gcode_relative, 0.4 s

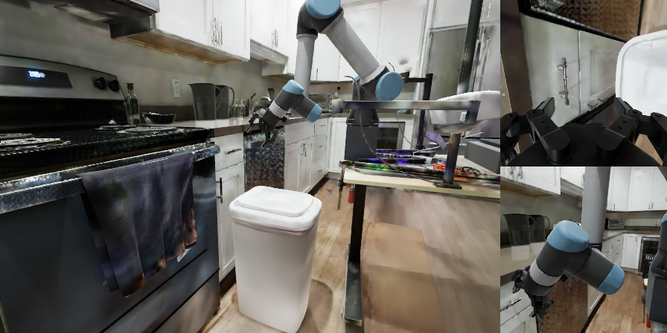R 457 285 -53, 64 -8 -77, -76 9 -64, 85. Camera 40 1386 87, 37 -90 -23, -93 -37 -1

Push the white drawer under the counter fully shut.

M2
